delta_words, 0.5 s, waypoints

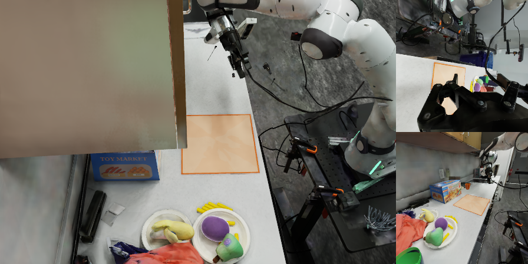R 180 874 981, 40 47 -79, 10 -88 -47, 88. Camera 1064, 1 78 63, 100 -1 0

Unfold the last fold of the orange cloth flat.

R right 3 down 1 away 4 tipaway 1 ccw 2 tipleft 1
